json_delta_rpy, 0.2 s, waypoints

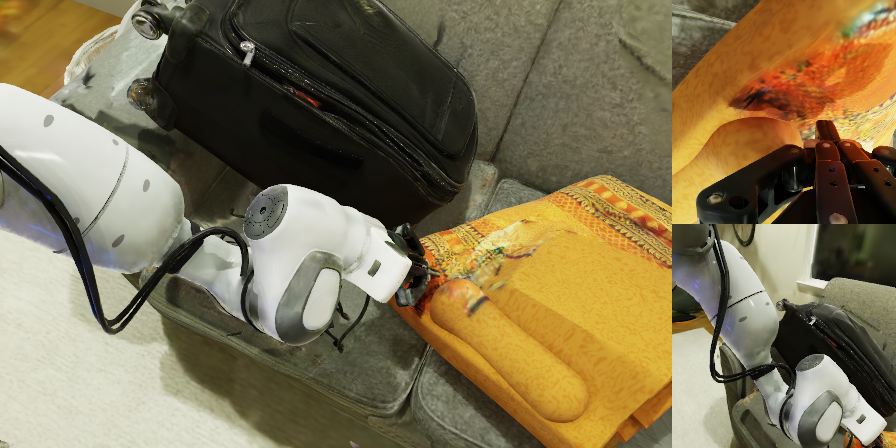R 692 -318 134, 43 -53 -73, 87 46 18, 0. Camera 319 -344 840, 46 25 -85, 47 -88 0

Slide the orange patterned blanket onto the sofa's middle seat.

{"arm": {"position": {"x": 4.9, "y": 45.8, "z": 4.3}, "rotation": {"roll": 5.7, "pitch": -1.6, "yaw": 0.5}}}
